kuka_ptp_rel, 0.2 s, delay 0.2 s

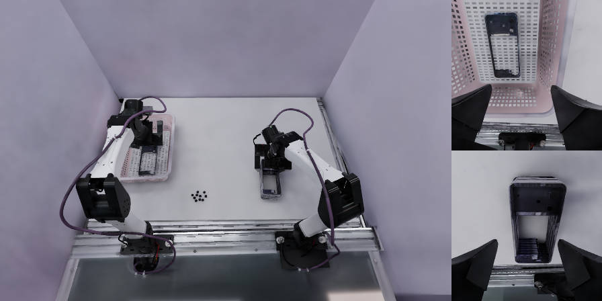R joints 22 88 68 -55 6 25, 271 -198 108, 28 -1 -96, -6 -100 -1, 92. L joints 0 93 86 -56 0 -2, 361 305 171, 44 1 -90, 4 -100 1, 91. Camera -158 5 961, 52 -2 -85, -3 -100 1

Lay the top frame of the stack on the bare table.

R: PTP_REL {A1 -0.21, A2 -0.11, A3 -0.21, A4 0.11, A5 -0.04, A6 -0.18}
L: PTP_REL {A1 0.12, A2 -0.09, A3 0.00, A4 -0.12, A5 -0.01, A6 0.19}
